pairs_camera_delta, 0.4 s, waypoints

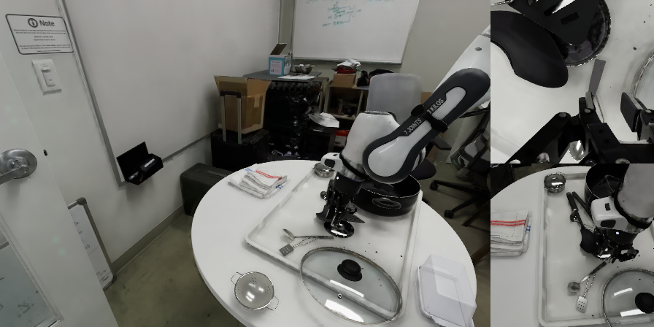R 271 174 770, -17 88 44, 15 46 -87, 33. Camera 598, -1 -88 -47

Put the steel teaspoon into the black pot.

position x=-17 y=+61 z=+32 rotation rx=+0.6 ry=+12.3 rz=-4.8 grip=+1
